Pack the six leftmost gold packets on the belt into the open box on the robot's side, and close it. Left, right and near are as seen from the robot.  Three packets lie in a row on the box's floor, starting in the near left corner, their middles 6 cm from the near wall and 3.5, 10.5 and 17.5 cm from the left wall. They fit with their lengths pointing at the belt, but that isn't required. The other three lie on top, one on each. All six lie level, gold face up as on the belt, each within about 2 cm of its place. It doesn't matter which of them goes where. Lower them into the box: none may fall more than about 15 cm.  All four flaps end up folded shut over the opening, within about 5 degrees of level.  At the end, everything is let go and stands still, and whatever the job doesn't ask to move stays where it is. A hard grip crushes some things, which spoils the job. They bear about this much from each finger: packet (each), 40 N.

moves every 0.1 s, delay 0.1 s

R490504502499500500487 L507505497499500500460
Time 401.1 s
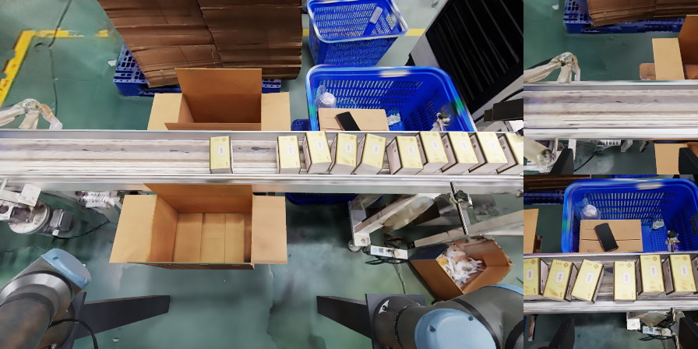C567 R612595318503588548600498497088 L341592321500588548600501499087

R479509504497500500487 L514510494498500500460
R460518509495499500487 L527520488496500500460
R449523511493498500500 L534525484494500500460
R436528514492498500500 L544533480493500500460
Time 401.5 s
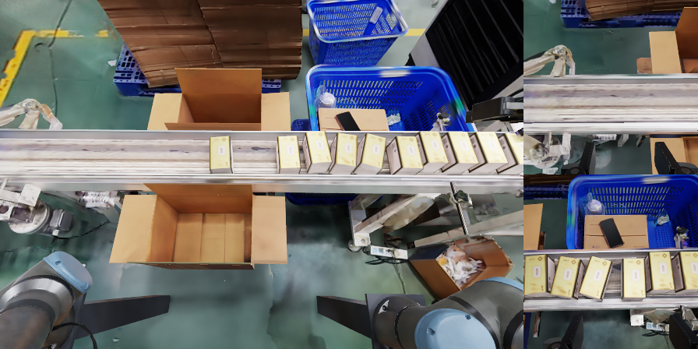C567 R603598320502590544600498498075 L348597319500589545600501499049

R432530514491498500500 L549536478492500500460
R428531516491499500500 L553539476492500500471
R429530515491498500500 L553538476491500500486
R428530516492498500500 L552538476492500500500
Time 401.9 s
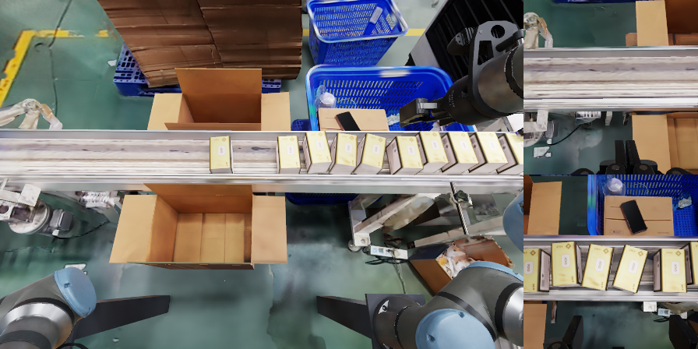C567 R578609325501594534600498500075 L365610310500593536600500499002

R428530515492498500500 L552538477491500500500
R428530516492499500500 L552539477491500500500
R428530515491499500500 L553539477491500500500
R428530516491498500500 L552540476492500500500
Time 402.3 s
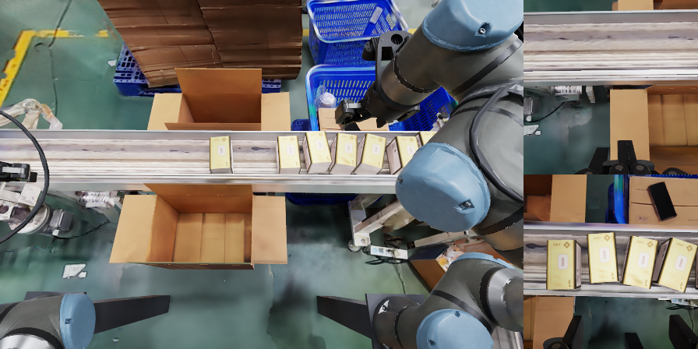C567 R553620331501597524600498503075 L384624301500597525600501499000

R428530515491498500500 L552539476492500500500
R428531515492498500500 L552540476492500500500
R428531515492499500500 L552540477491500499500
R428533515492498500500 L551542478492500499500
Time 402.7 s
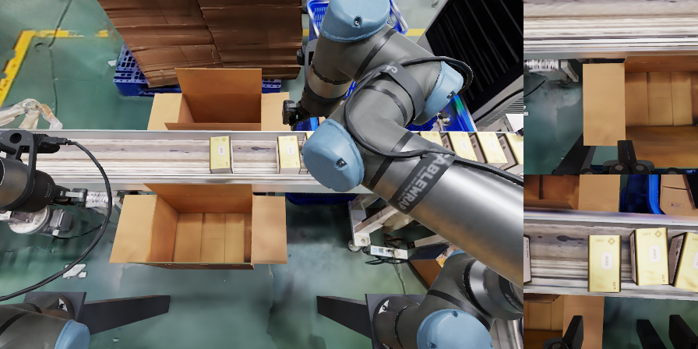C567 R527632337501599513600499505075 L403638292500599515600500499000

R429533514493499500500 L550543478492500500500
R430536512494499500500 L549545479493501500500
R430536512495499501500 L547547480493500500500
R431538512496499501500 L544550482495500500500
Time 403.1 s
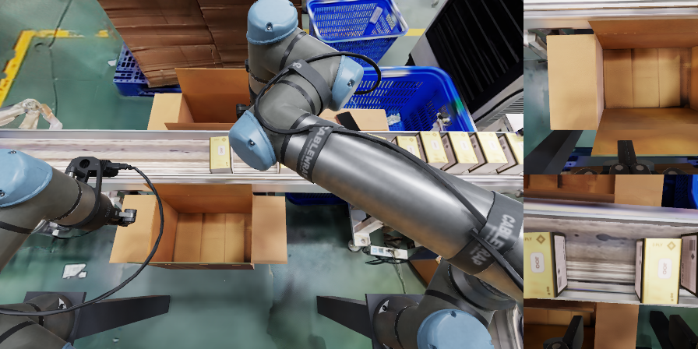C567 R501644343500600504600499507075 L421654284500600505600500498000

R431539511496499500500 L541552483496500500500
R438538509 L534549487
R444536508 L527545491498500500500
R460527505 L518533494
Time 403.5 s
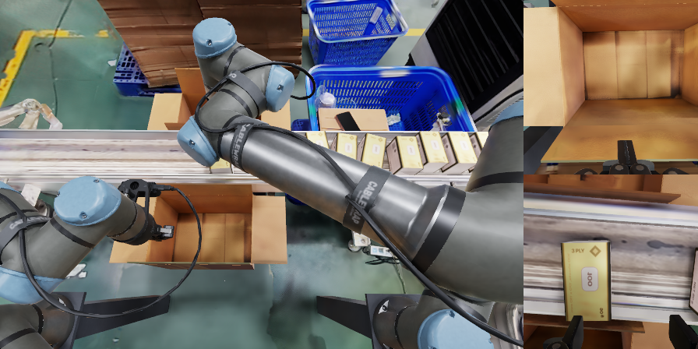C567 R478658347500600500600500508075 L435672279500600501600500498000

R470520504 L512525496
R486510501 L506512498
R493505501 L502506499
hold
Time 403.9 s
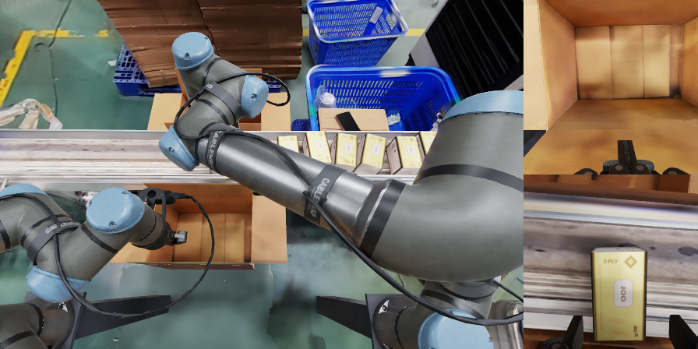C567 R468664348500600500600500508075 L439680277500600500600500498000

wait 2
R499503500 L501512499
R499505500 L501523498
R499509500 L501539495
R500512499 L501544493
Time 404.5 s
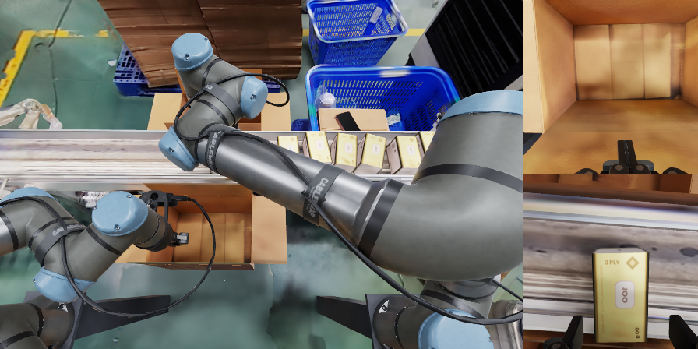C567 R468665348500600500600500508075 L439686277500600500600500498000

R500515499 L501535478
R500516499 L501521465499500499500
R500517500 L501512454
R500517500 L501512454
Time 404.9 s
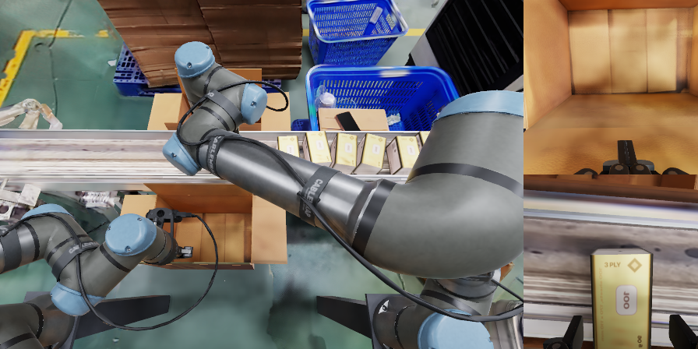C567 R468670348500600500600500508075 L439697268500600500600500498000

R500516500 L501519456
R500516499 L500525459
R500514499 L500535467
R500513499 L500539472
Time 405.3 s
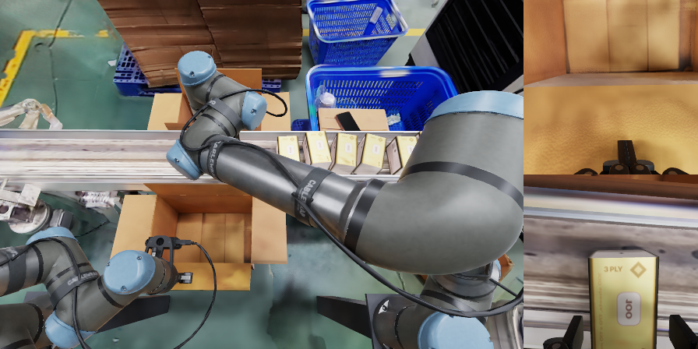C567 R468675348500600500600500508075 L439704253501600500600499498000

R500510500 L500537482
R500508500 L499531486
R500505500 L500517494
R501503500 L500507497
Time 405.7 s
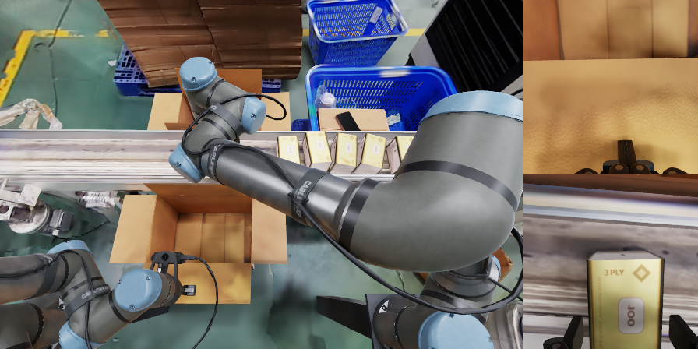C567 R467678348500600500600500508075 L439716246501600500600499498000

hold
hold
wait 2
R501504500499499501500
R501508500
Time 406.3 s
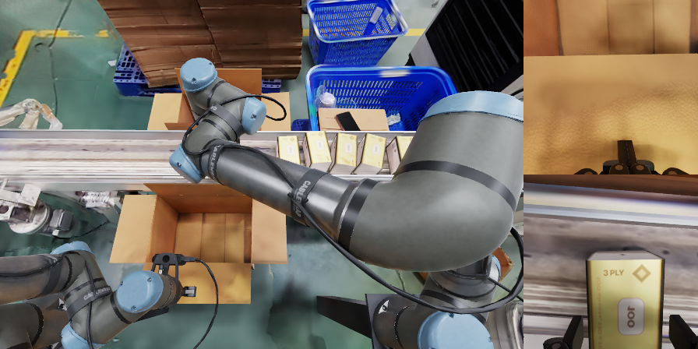C567 R467679348500600500600500508075 L439717246501600499600499498000

R501511500
R501508500
R501505500
R501503500
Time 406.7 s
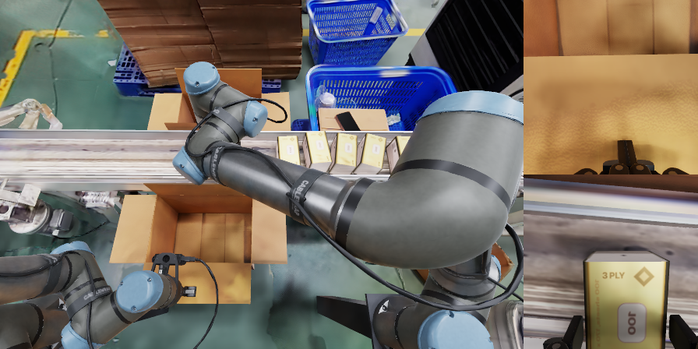C567 R468682348499600499600501509075 L439717246501600499600499498000

R500503500
R500503500
R500503501
R500503500
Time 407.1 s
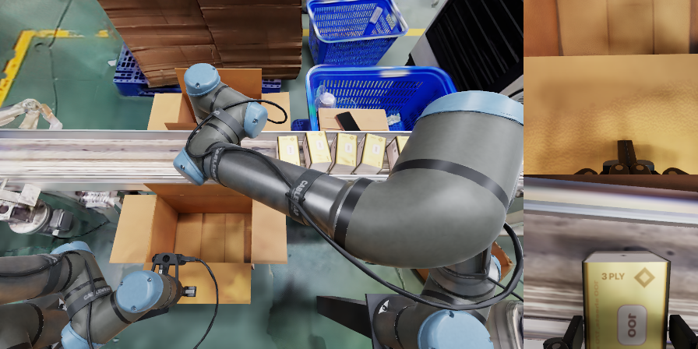C567 R468683348499600499600501509075 L439717246501600499600499498000

R500504500
R501504500
R500507500
R501509500
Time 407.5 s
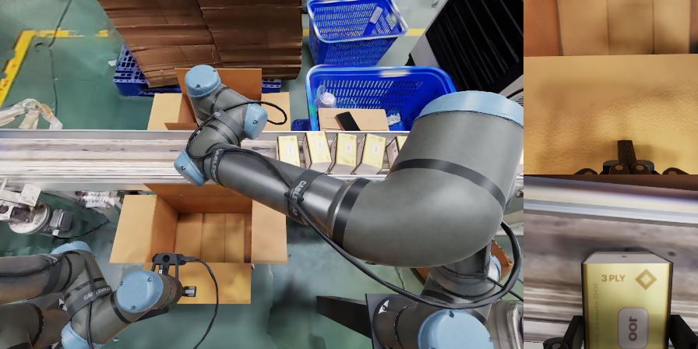C567 R468684348499600499600501509075 L439717246501600499600499498000

R500507501
R500503500
hold
hold
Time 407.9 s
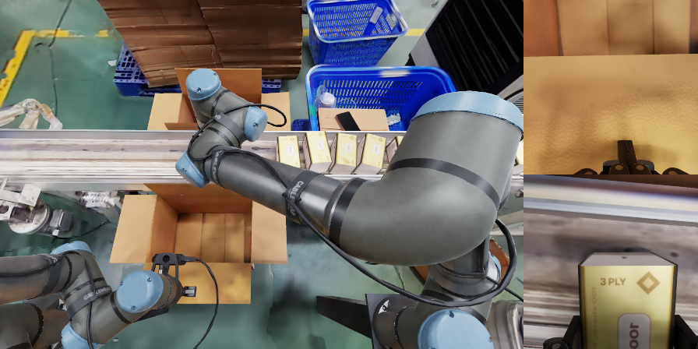C567 R468686348499600499600501509075 L439717246501600499600499498000

hold
R500499501500500500469 L498488501
R500499500500500500469 L497477503500500498500
R500499500500500500470 L489457510500500495500
R501500500500500500482 L481447515500500493500
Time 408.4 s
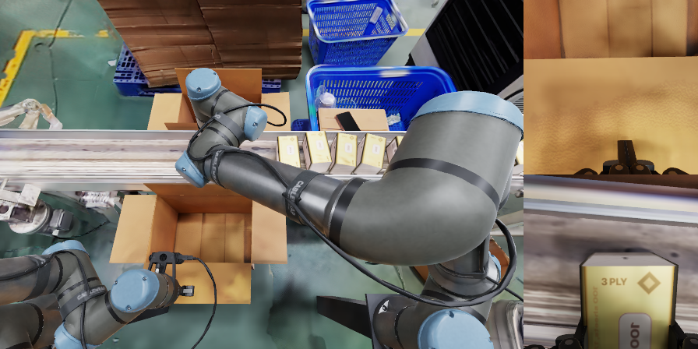C567 R468686348499600499600501509062 L438712247502600499600498498000

R501489500500500500482 L462449527500500492500
R501477500500500500482 L450461535500500492500
R500453500 L437476543500499492500
R499437501 L436482544501500492500
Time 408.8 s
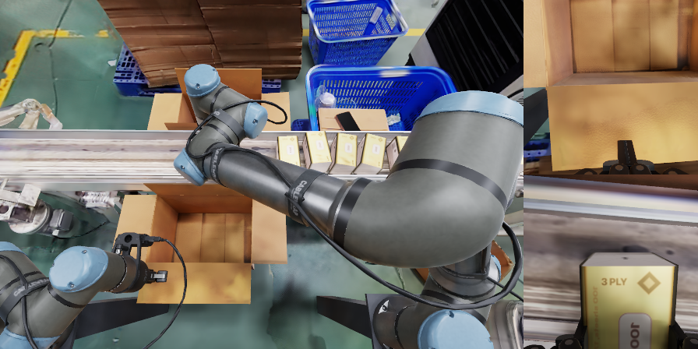C567 R468682348500600499600500509062 L424695257512599499599488498000

R493433485 L433488544501500491500
R487439469501501500490 L433490543500500490500
R477465444501502500490 L431494541500499487500
R472486433501503500490 L430498540500500484500
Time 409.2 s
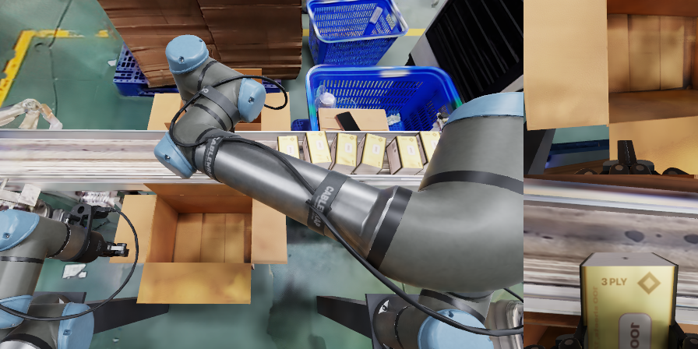C567 R465660341500600499600500508062 L401690273524597499597476499000

R469504424500503500490 L429503537501500480500
R469504425500504500490 L429507535500500477500
R469508426500504500490 L434511529500500475500
R470511426501503500490 L439512525500500475500
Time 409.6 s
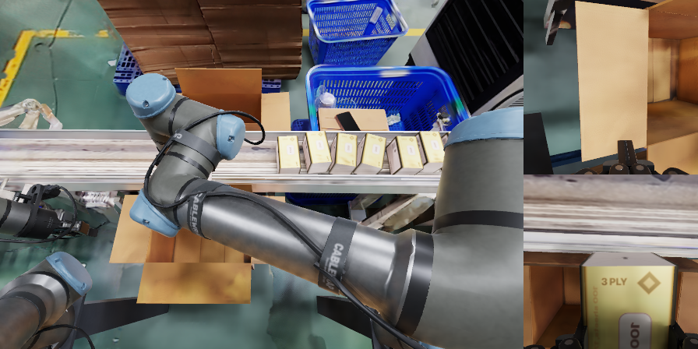C567 R454660315500600499600500503062 L375691287547588499588453499000

R473515432501502501490 L455510517500500481500
R476517439501502501490 L467508512500500486500
R482515456 L486504505500500493500
R486512468500502500490 L494502502500500497500
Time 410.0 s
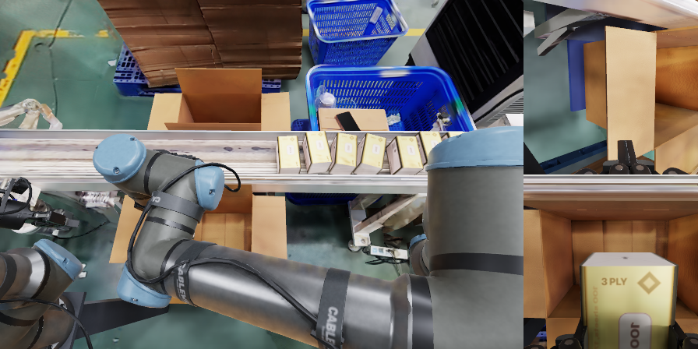C567 R444666291500600500600500500062 L359695294566575499575434499000

R494507485
R497504493
hold
hold
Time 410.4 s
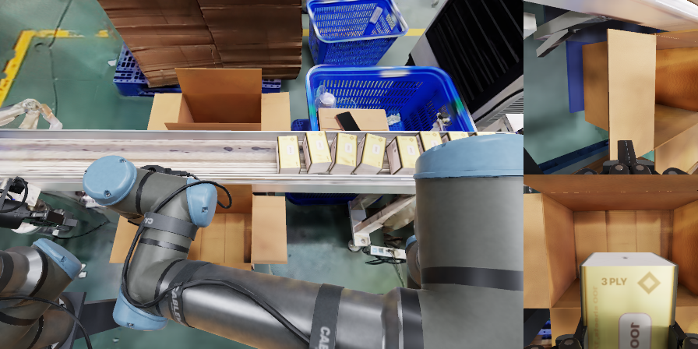C567 R442668286500600500600500499062 L359695294567574499574433499000

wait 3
R496511499
R492521499
R485542499
R480555499
R477569499
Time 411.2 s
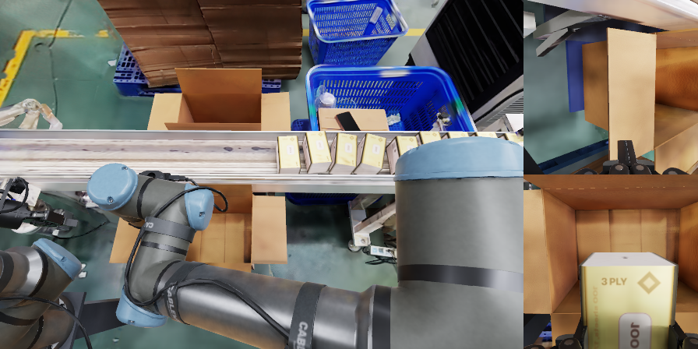C567 R438678286500600500600500499062 L359695294567574499574433499000

R476573499
R479577498
R483578498
R489579497
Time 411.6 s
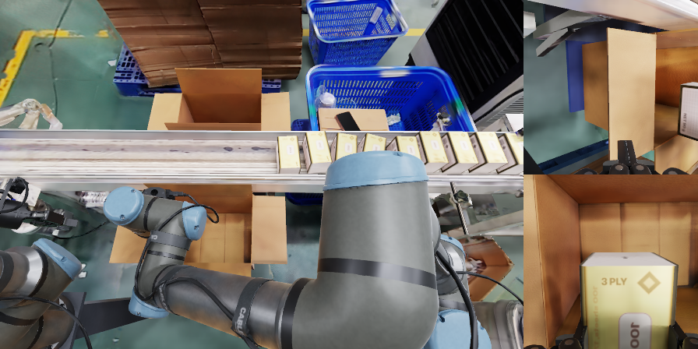C567 R430705285500600500600500499062 L359695294567574499574433499000

R492579497
R494580496
R495580496
R495578496
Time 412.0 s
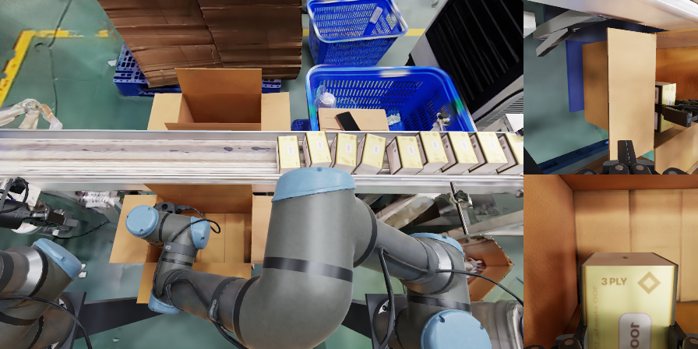C567 R427734284500600500600500499062 L359695294567574499574433499000

R496576496
R497564497
R498554498
R499539500
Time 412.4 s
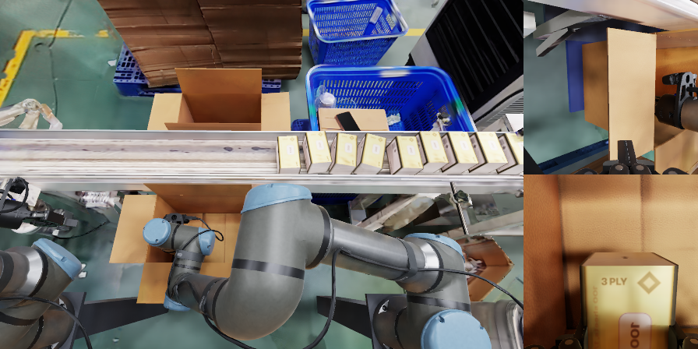C567 R426760283500600500600500499062 L359695294567574499574433499000

R499532500
R500516500
R499507500
hold
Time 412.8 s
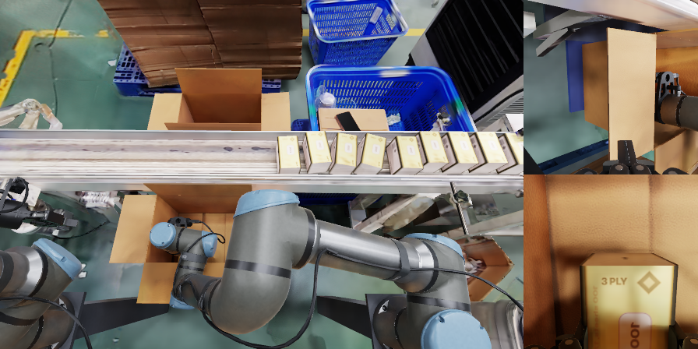C567 R426770283500600500600500499062 L359695294567574499574433499000

hold
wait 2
R500500500499500500514
R500500500499500500513
R500500500500500500513
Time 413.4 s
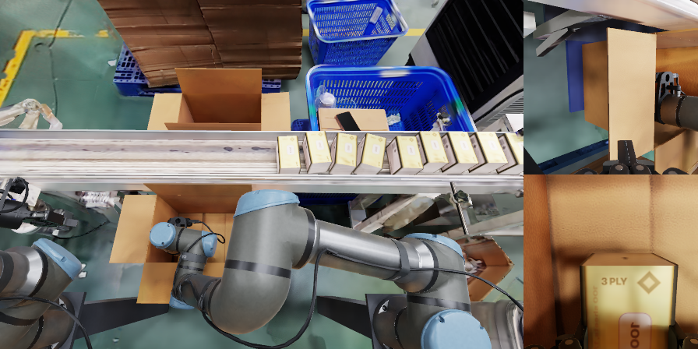C567 R426770283500600500600500499065 L359695294567574499574433499000

R501500501500500500507
R501488501
R500476499
R504454501
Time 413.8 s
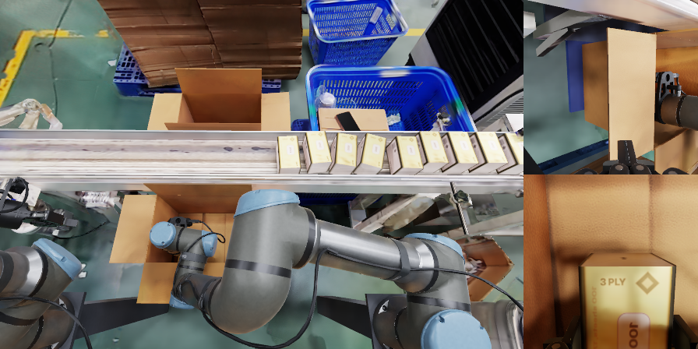C567 R426769283500600499600500499075 L359695294567574499574433499000

R508440501
R524431503
R536431504
R546432505
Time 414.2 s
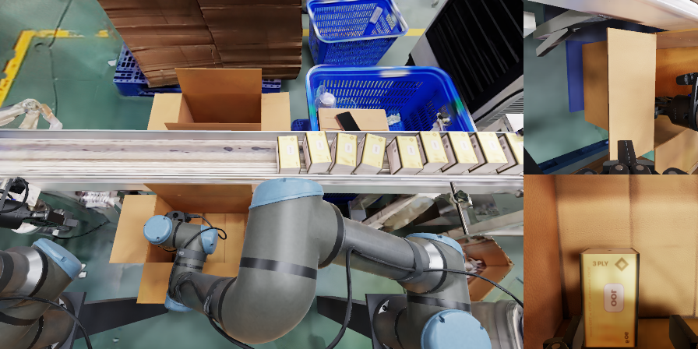C567 R432748283500600499600500499075 L359695294567574499574433499000

R546431504
R547432507
R546432510
R546434516
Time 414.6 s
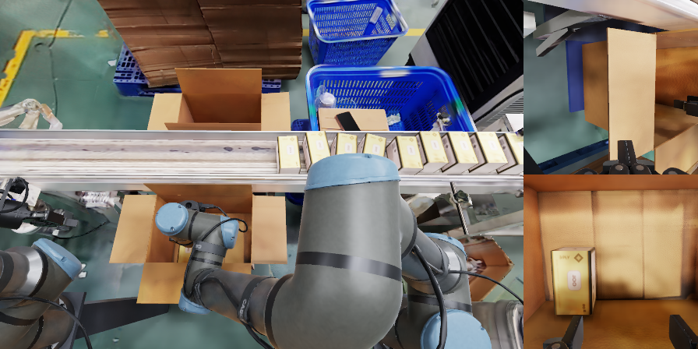C567 R449724285500600499600500499075 L359695294567574499574433499000

R545434520
R544436527
R543437531500499500500
R542440537
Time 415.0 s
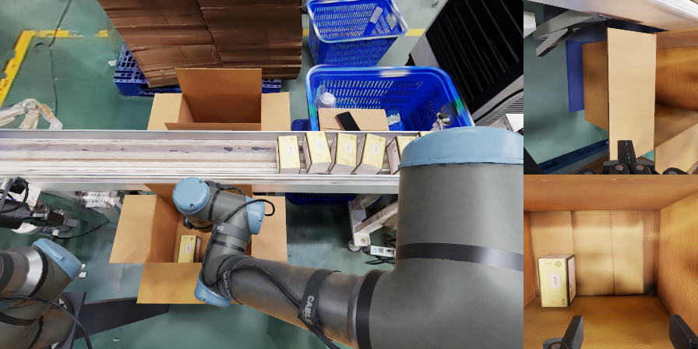C567 R465701292500600499600500499075 L359695294567574499574433499000

R541441539500498500500
R542443542
R542444543
R547454548501499501500
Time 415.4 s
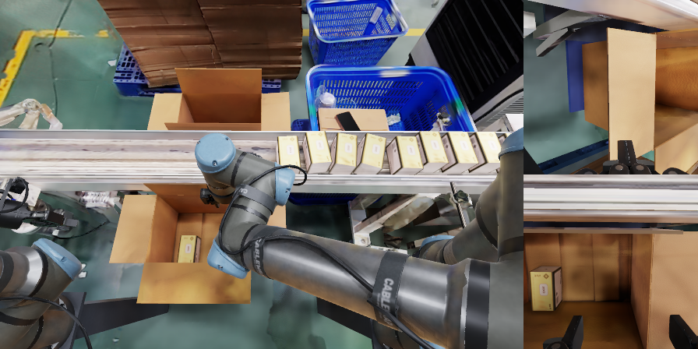C567 R481680306500600499600500501075 L359695294567574499574433499000

R549462551
R554477555501498500500
R555485556
R555498556
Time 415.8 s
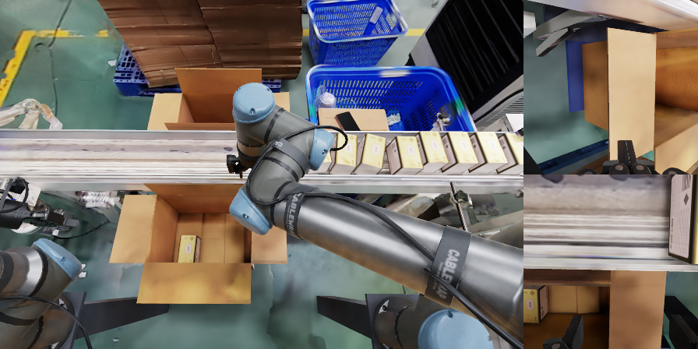C567 R499669324500600500600500503075 L359695294567574499574433499000

R553504554500499501500
R544517544
R536525536
R523527523
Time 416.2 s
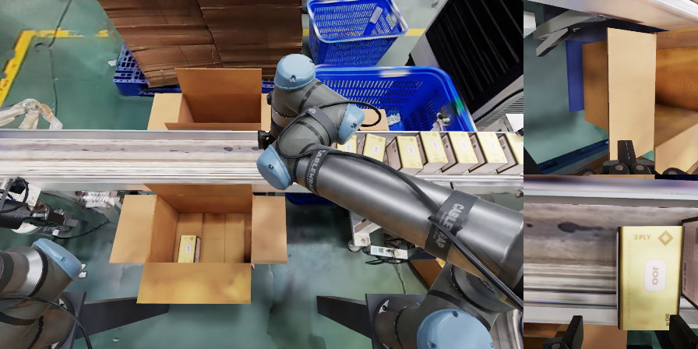C567 R517671342500600500600500504075 L359695294567574499574433499000

R517524517
R508514507
R504506503
hold
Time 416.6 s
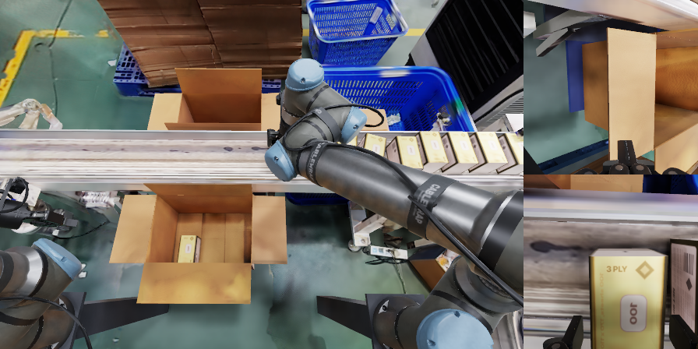C567 R523679347500600500600500504075 L359695294567574499574433499000

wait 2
R501503500
R502507500
R502511501
R502509500
R501506500
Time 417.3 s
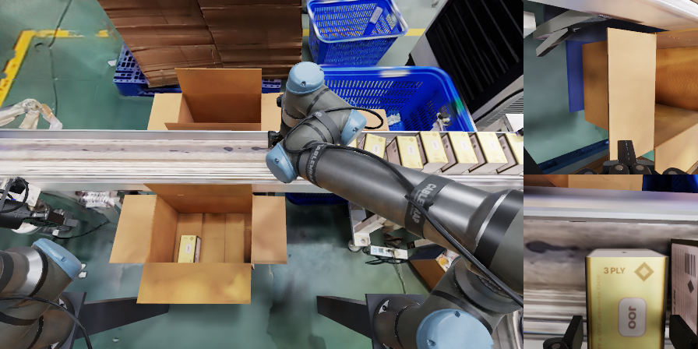C567 R523681347499600500600501504075 L359695294567574499574433499000

R501503500
R500503501
R500503500
R500504500
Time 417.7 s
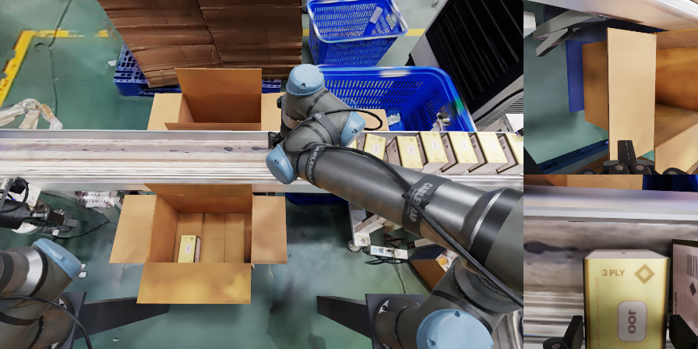C567 R523682347499600500600501504075 L359695294567574499574433499000

R500504500
R500504500
R500504500
R500507500
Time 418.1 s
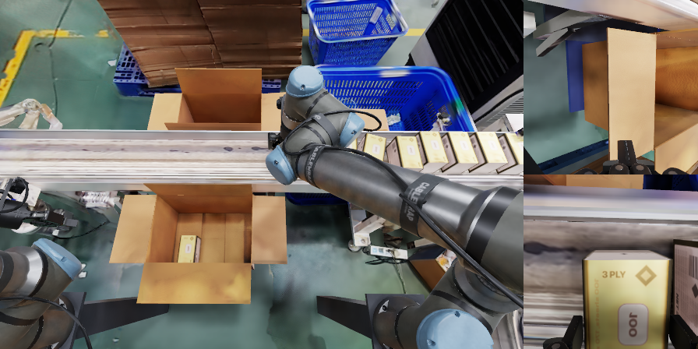C567 R523684347499600500600501504075 L359695294567574499574433499000

R500509500
R501507499
R501503499
R500501500
